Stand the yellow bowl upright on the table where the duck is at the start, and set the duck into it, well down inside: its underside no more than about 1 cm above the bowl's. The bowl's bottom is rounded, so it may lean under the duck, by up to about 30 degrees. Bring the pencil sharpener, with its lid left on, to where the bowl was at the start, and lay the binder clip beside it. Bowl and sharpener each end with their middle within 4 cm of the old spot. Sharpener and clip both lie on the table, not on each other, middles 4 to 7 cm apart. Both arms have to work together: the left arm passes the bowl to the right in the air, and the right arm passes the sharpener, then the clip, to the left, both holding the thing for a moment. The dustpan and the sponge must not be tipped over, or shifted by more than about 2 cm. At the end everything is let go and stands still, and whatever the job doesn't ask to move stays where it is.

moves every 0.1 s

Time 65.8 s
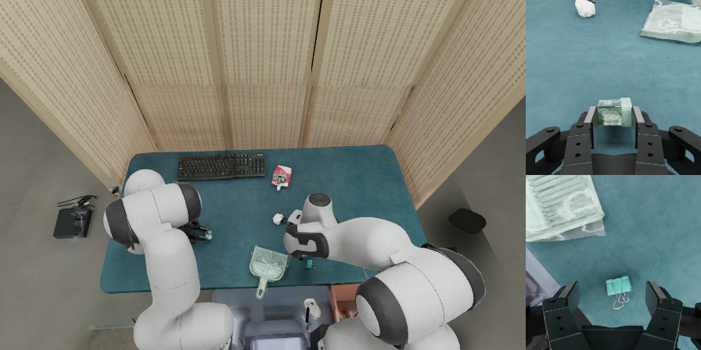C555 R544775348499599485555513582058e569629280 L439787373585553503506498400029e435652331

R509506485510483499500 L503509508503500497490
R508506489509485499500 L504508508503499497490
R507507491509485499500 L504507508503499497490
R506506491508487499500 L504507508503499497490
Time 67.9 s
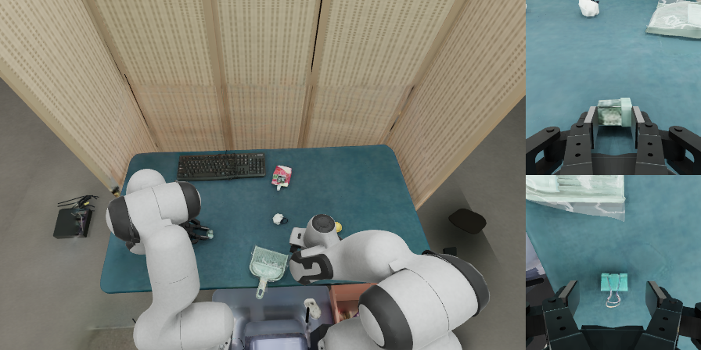C555 R547781344500600500529500596058e569629277 L440790375587550505506500400029e434655335

hold
hold
L500499500500500501536
L500499500500500501536
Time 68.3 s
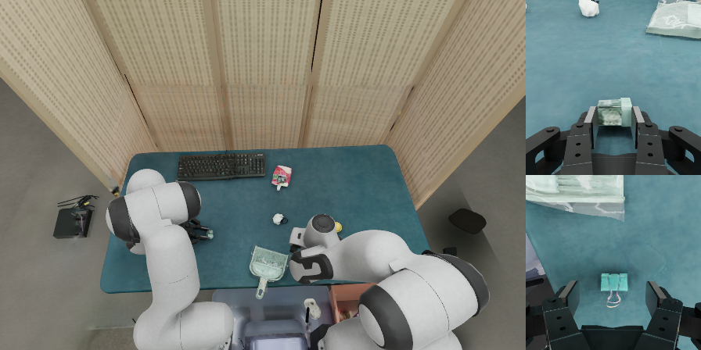C555 R547781344500600500530500595058e569629277 L440790375587550505506500400033e434655335

L500499500500500501536
L500499500500500501528
L500499499500500501517
L500500499500500501506
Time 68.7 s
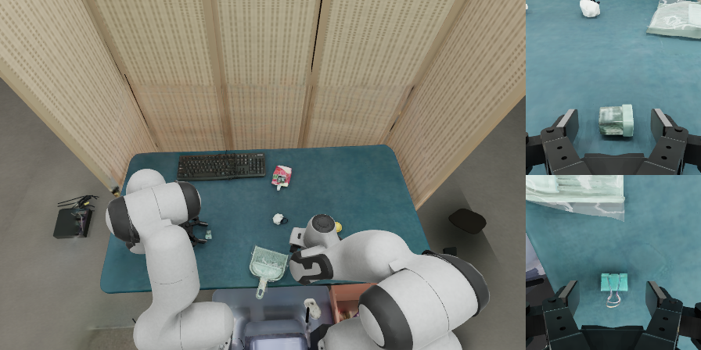C555 R547781344500600500530500595058e569629277 L439790375587550505506501400065e434655335

L501500498
L501501497
L502500497
L502500498
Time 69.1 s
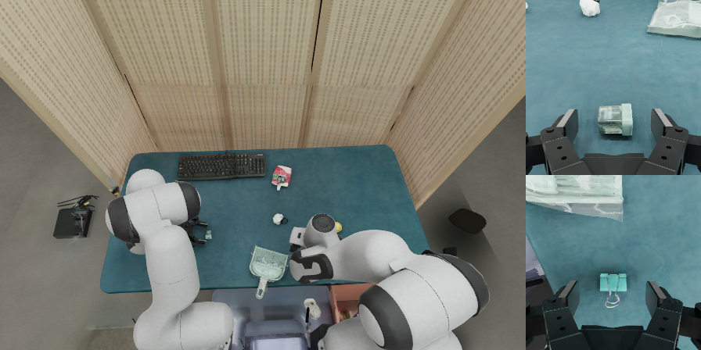C555 R547781345500600500530500595058e569629277 L439790375586550506506500400065e434655334

hold
hold
hold
R500505499 L497496500
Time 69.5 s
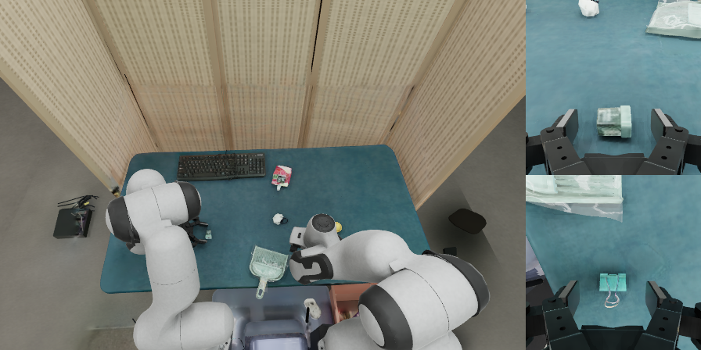C555 R547781345500600500530500595058e569629278 L440790375586550505506500400065e434654334

R500510499 L494491500
R500518499 L490483499499499500500
R500525499 L487475499499498501500
R500530497 L489468497498496502500
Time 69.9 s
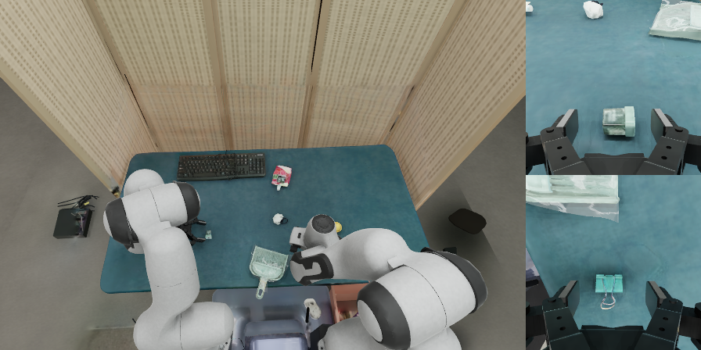C555 R547782346501600502530498596058e568629280 L438786376586551508508502400065e434652331

R500531496 L493464496497494502500
R499529496 L499463495497493503500
R499524497 L504464494497493504500
R498520499 L509465494496493504500
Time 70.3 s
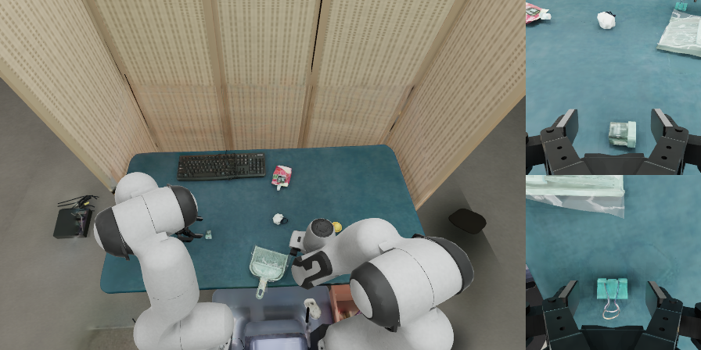C555 R547788345501600501529499596058e567631288 L437776377583553514516501401065e435644322

R498516500 L511468493496494504500
R498513501 L509476494497496503500
R498511502 L507480494497496503500
R499511502 L504483494497497502500
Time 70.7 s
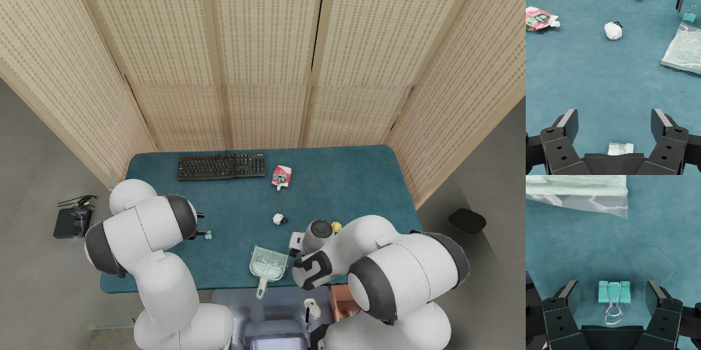C555 R547789344501600501529499596058e567631290 L441769377581556518522500402065e437638312

R499511502 L503486495497497502500
R499511502 L502487495498498502500
R500511502 L501489496498498502500
R500511502 L501490496498498502500
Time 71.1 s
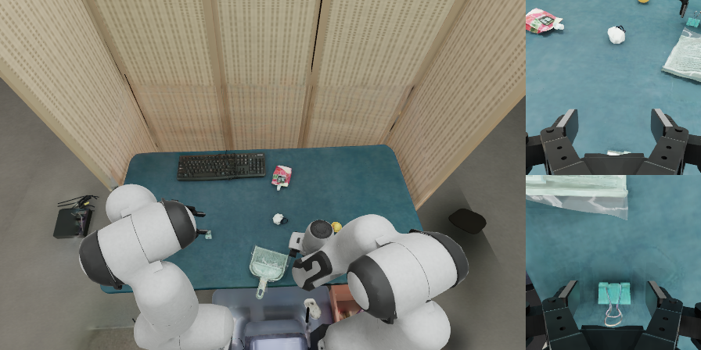C555 R547789344501600501529499596058e567631291 L442766376580557520525500403065e438635306

R500510502 L500490497497498502500
R500510502 L501489497497499502500
R500510501 L500490497498499502500
R499508501 L499492498
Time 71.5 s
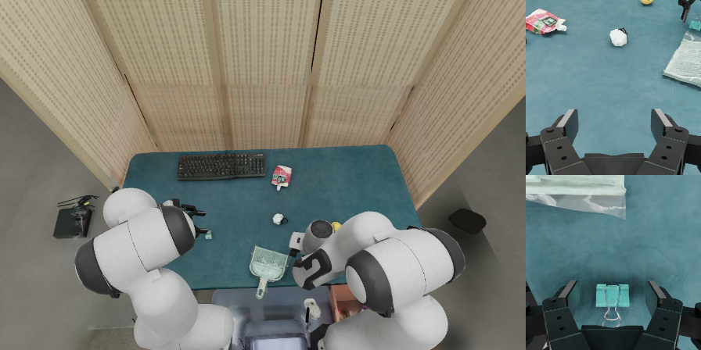C555 R547791345500600500530500595058e567632293 L443763376579558522527500404065e439634302

R499505500 L498495497
L497497497
R499498500 L497499497
R499496500 L496499498
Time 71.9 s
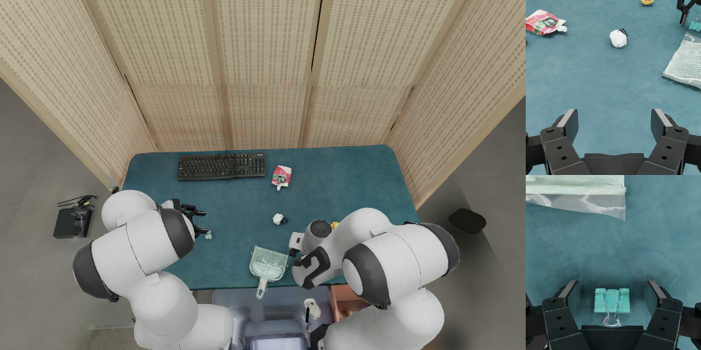C555 R547793345500600499530501595058e566633296 L443763376578558522527500404065e439633301

R500496499 L497499499
R500496499 L497498500
R500496499 L498499501
R500496499 L499499502
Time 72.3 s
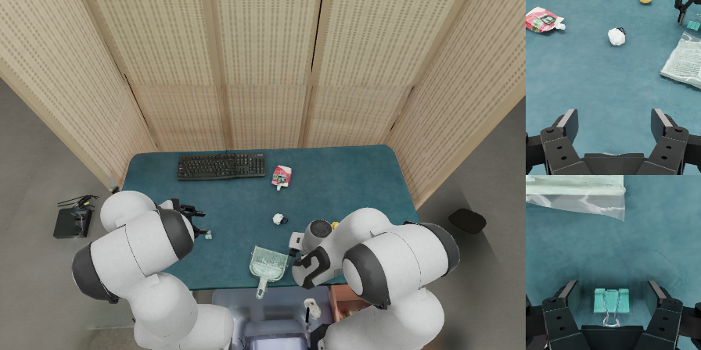C555 R547793345500600499530501595058e566633296 L443762375578559521527499404065e439633300

R500496499 L499500502
R500496499
R500496499
R500496499
R501497498
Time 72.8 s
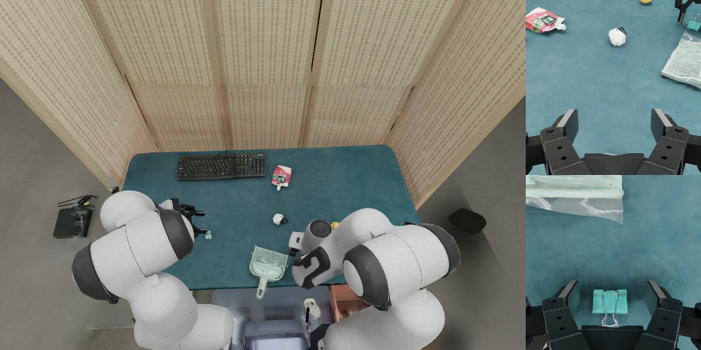C555 R547792346500600500530500595058e566633296 L443762375578559521527499404065e439633300

R501498497
R501500496
R501500495
R501501496
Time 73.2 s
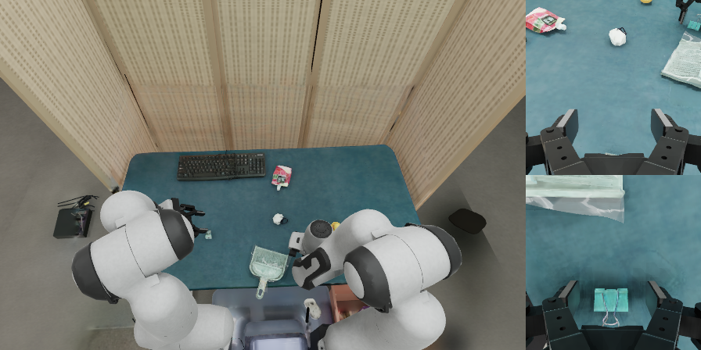C555 R547792345500600500530500595058e566633295 L443762376578559521527499404065e439633300

R501500498
hold
hold
hold
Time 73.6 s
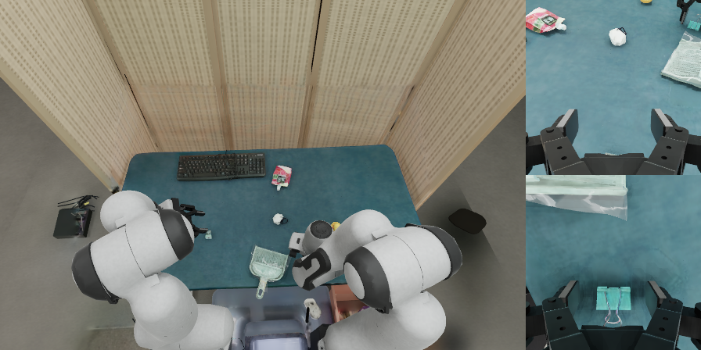C555 R547792345500600500530500595058e566633295 L443762376578559521527499404065e439633300

R500500501500500500460
R500500501500500500460
R500500501500500500460
R500500501500500500460
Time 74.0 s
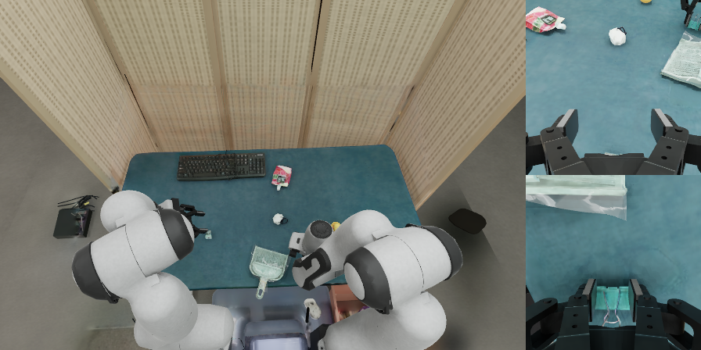C555 R547792345500600500530500595028e566633294 L443762375578559521527499404065e439633300

R500501500500500500472
R500501500500500500472
R500501500500500500472
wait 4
R500491500499502500490 L507498500
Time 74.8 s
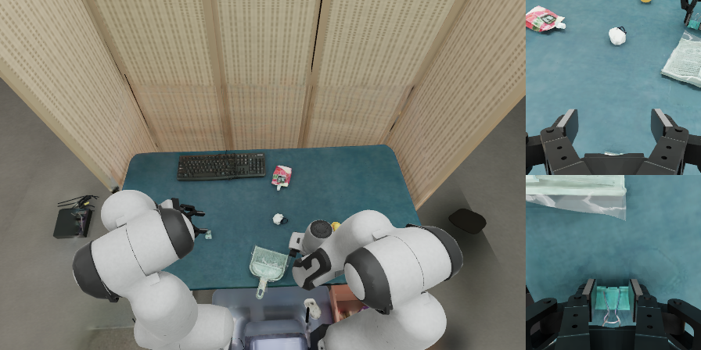C555 R547792345500600500530500595028e566632294 L442763376578559521527499404065e439633301

R500481500497504500490 L512498499500499500500
R499474503494512500490 L522496499499497501500
R497468507493517500490 L531495498499495502500
R495468514492521500490 L537493498500493503500
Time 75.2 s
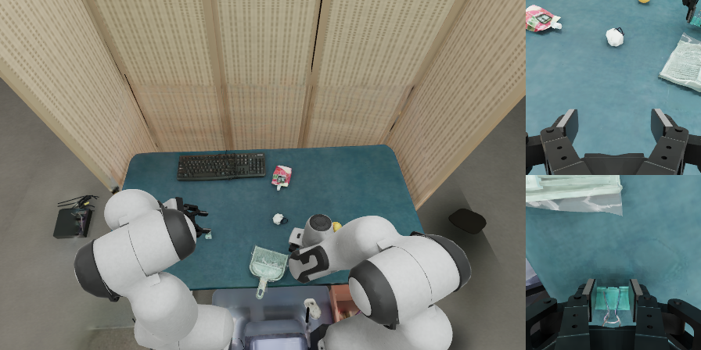C555 R547787344502600493542506591028e567631288 L447763376578560519526496404065e440633300

R493471517491523500490 L541490497501492503500
R490478520490525500490 L541487495502491503500
R488485523489525500490 L540486494502490503500
R487492526489526501490 L538486493502490503500
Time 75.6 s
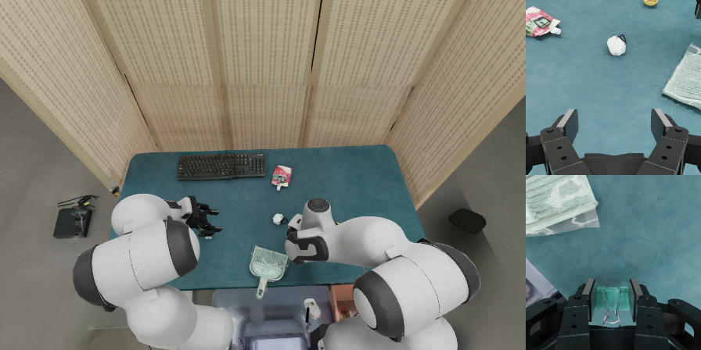C555 R545779348502599484563512577028e568630284 L458762377575562522531497405065e442631294

R486497527488526501490 L537487492501490503500
R485503528487526502490 L536487492501491503500
R484508529486526502490 L535488492501491503500
R483510531486526502490 L535489492501491503500
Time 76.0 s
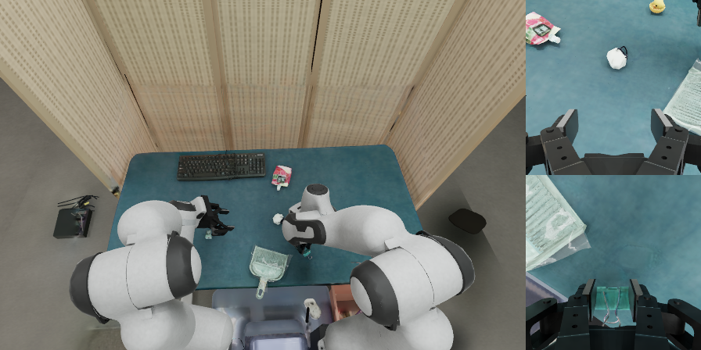C555 R542775353498597474580517557028e568631289 L469760377572564526536497407065e444630287

R483511532486526502490 L534490491501491503500
R483511532486527502490 L533490490501491503500
R483510532486527502490 L532490490501491504500
R483508531486527502490 L531490490500491504500
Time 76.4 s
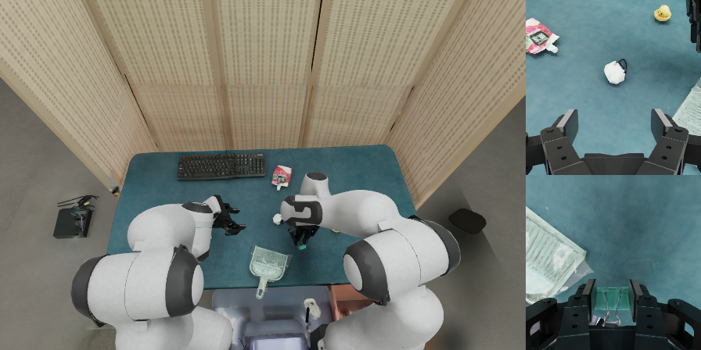C555 R539775360491593465593520531029e567634299 L480758378569566530542498409065e446629283

R482507532486526503490 L531490490500491504500
R482507532487526503490 L530490490500491504500
R482507532487526503490 L529491489500491504500
R482507532487526503490 L528492490500491504500
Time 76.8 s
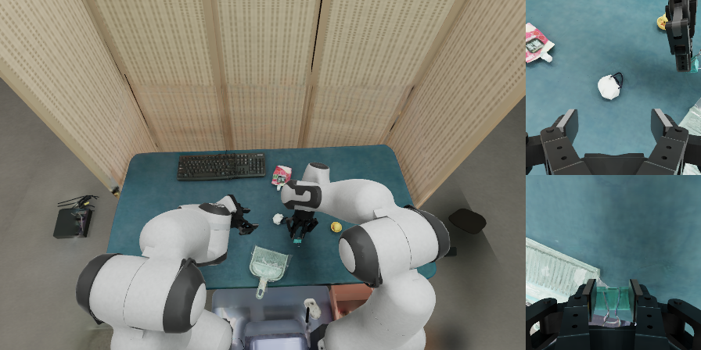C555 R535775366482589458598521504029e567637307 L492756377566568533547498412065e448629281

R482507532487526503490 L527492491501491504500
R482507533487526503490 L527494494501491504500
R482507533487526503490 L527496497501491504500
R482506533487526503490 L525502501500493503500
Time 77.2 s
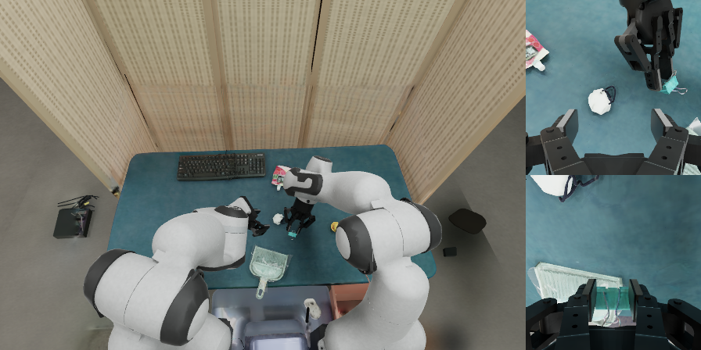C555 R532774373472584454595519476029e567641313 L502755376562569537552499414065e450629280

R483506533488526503490 L524509505500494503500
R482505533488527503490 L516516507500496503500
R481503532488527503490 L510522509500497504500
R479500529488526503490 L502520507500497505500
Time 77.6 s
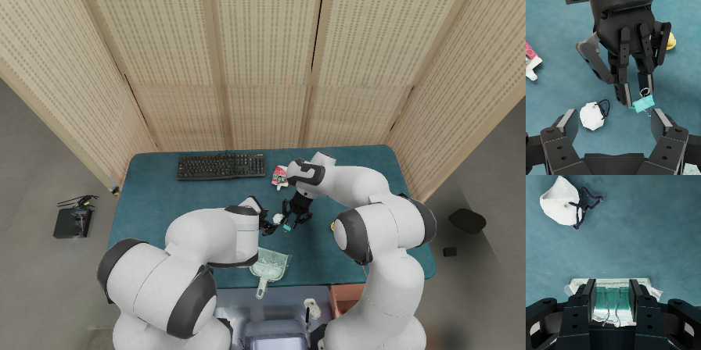C555 R527773379461580454585513449029e567644318 L509756378562569538553498415065e453629284

R478497526488526503490 L498515505500497505500
R477494520488526503490 L495509503501498504500
R477491515488526503490 L494504501501498504500
R478488509489524503490 L494502500501498503500
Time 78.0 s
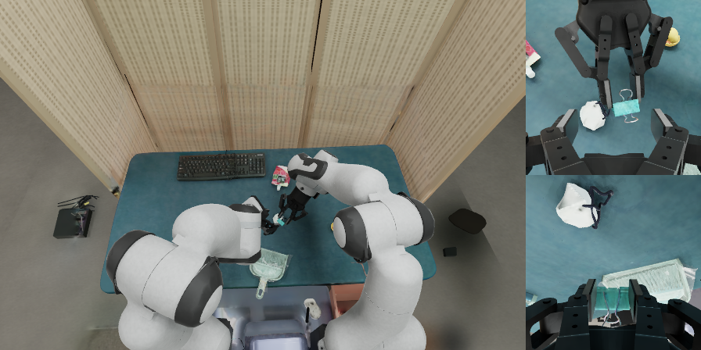C555 R522770383450575457569504428029e568645320 L510759379561570537554498416065e455630288

R480487504491521503490 L493502499501498503500
R482486501493517503490 L495502499501498503500
R487489499496512503490 L496501499
R488489497498507503490 L498500499
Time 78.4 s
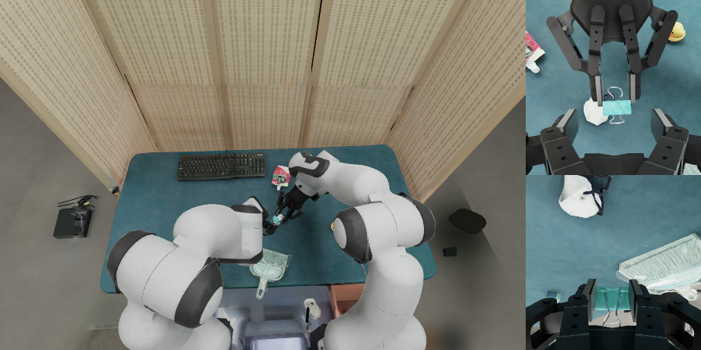C555 R518768384444572459558498418029e568645319 L509760379559571538555500416065e455630288

R489489496500505503490
R488489496500503503490
R488489495501503503490
R489490496501503503490
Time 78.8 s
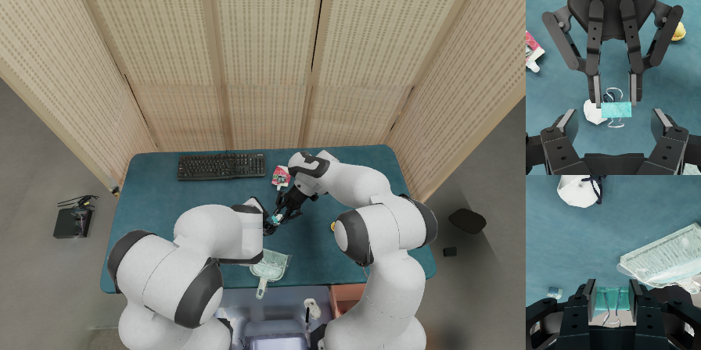C555 R516765382444572459557498418029e567643317 L509760379559571539555500417065e455630288

R489491496501503503490
R490492496501502503490
R491494498501502503490
R493496499501502503490
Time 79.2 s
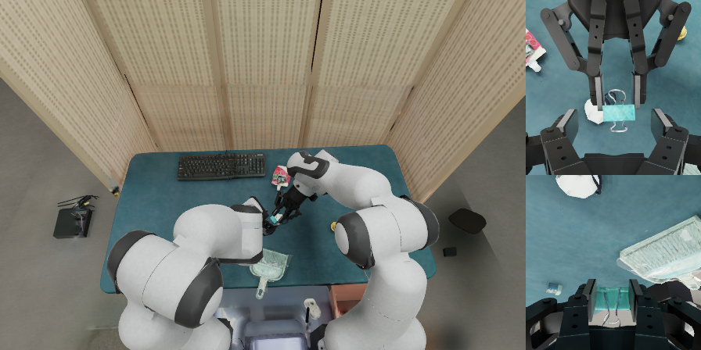C555 R515764381444572459557498418029e567642315 L508760379558571539555500417065e455630288

R494497499501502503490
R494498500501503503490
R494498500501503503490
R496498500
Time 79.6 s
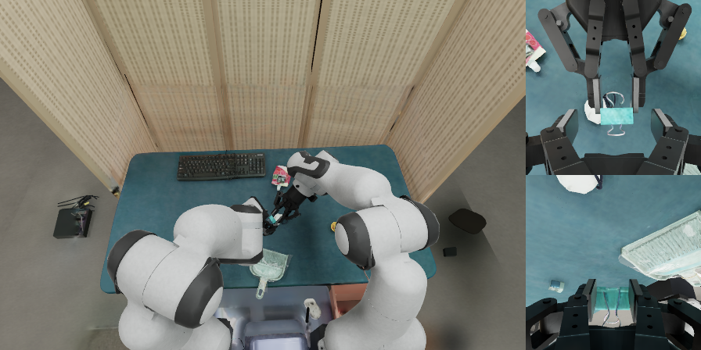C555 R514763381442571460555498417029e567642315 L508760379558571539555500417065e455630288

R498499500
hold
R500501502
R500502502
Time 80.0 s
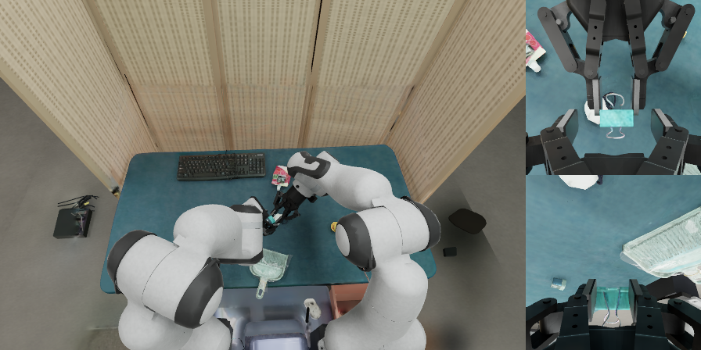C555 R513763381441571461554499416029e567642314 L508760379558571539555500417065e455630288

R501502502
R501502501
hold
hold
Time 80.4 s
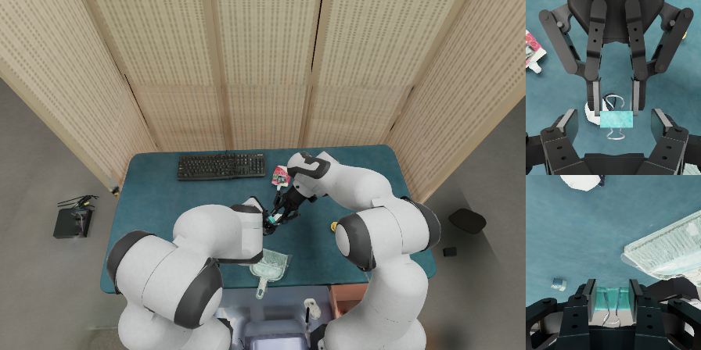C555 R514763381441571462555500416029e567642314 L509759379559571539555500417065e455630288

hold
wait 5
L500501499500500499460
L500501499500500499460
L500501499500500500460
